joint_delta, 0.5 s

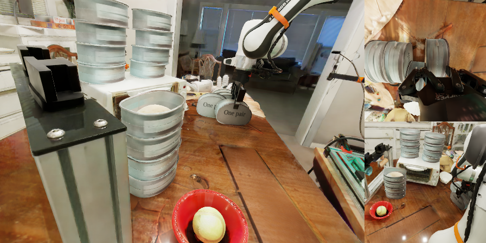R joints -29 17 0 -127 2 146 -51, 480 -275 97, 0 0 -100, -34 94 0, 56. Camera 443 549 363, 29 -85 -44, -92 -37 10

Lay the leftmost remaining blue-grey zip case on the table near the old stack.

R554423499435428506594460
